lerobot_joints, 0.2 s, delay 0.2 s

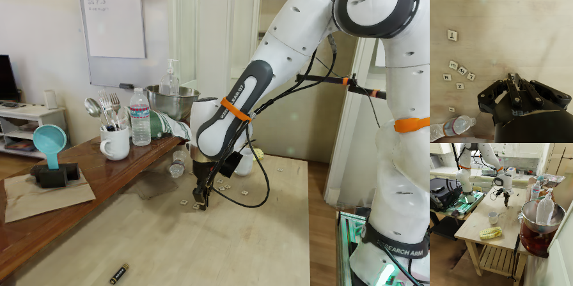R joints 15 17 -15 -136 9 152 -12, 505 -5 20, -1 1 -100, -7 100 1, 17. Camera 209 639 517, 36 -86 -37, -92 -40 4
{"j1.pos": 15.2, "j2.pos": 16.6, "j3.pos": -14.9, "j4.pos": -135.6, "j5.pos": 9.3, "j6.pos": 151.6, "j7.pos": -12.4, "grip.pos": 19}

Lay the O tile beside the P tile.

{"j1.pos": 15.0, "j2.pos": 17.5, "j3.pos": -14.9, "j4.pos": -135.0, "j5.pos": 9.3, "j6.pos": 151.8, "j7.pos": -12.6, "grip.pos": 8}
